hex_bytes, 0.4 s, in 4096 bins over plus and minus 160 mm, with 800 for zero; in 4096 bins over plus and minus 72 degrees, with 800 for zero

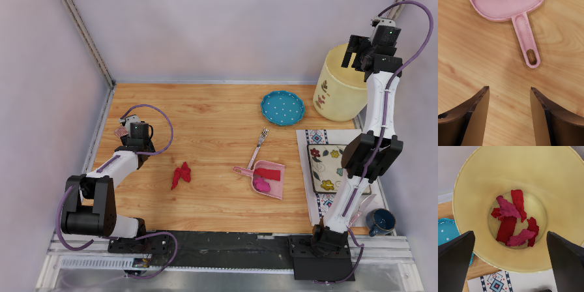R 478 653 717, 24 50 83, 96 -1 -28, 83. L -319 892 505, -35 70 62, 90 6 44, 46. Camera 966, -1 86 51, 100 2 0

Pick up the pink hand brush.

4F24314E98C37056C91237B392692B8BC84B76E763
